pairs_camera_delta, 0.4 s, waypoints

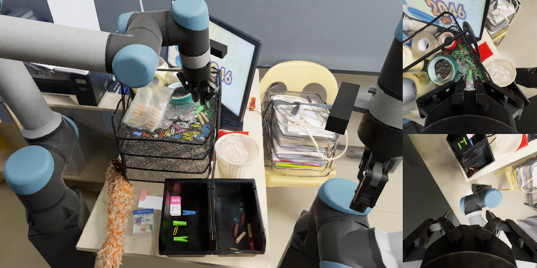R 265 86 479, 6 74 67, 50 -61 62, 85. L -5 -105 848, 6 53 85, 82 45 -34, 19. Camera 794, 2 -73 -68

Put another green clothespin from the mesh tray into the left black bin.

R: position x=+0 y=+0 z=+0 rotation rx=-0.3 ry=-0.4 rz=+0.0 | L: position x=+1 y=-4 z=+6 rotation rx=+0.2 ry=-0.9 rz=-1.1
